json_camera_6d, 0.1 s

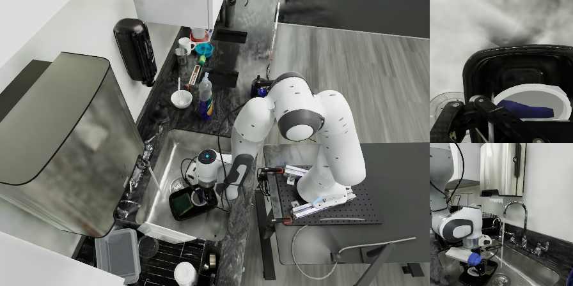R -42 253 1227, -4 59 81, 31 78 -55, 82. Camera 1081, 0 -56 -83
{"arm": {"position": [-0.042, 0.253, 1.227], "rotation": [0.950, -0.228, 0.215, 0.311, 0.778, -0.546], "gripper": 0.082}}

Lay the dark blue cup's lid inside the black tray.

{"arm": {"position": [-0.045, 0.262, 1.239], "rotation": [0.947, -0.220, 0.235, 0.315, 0.785, -0.533], "gripper": 0.043}}
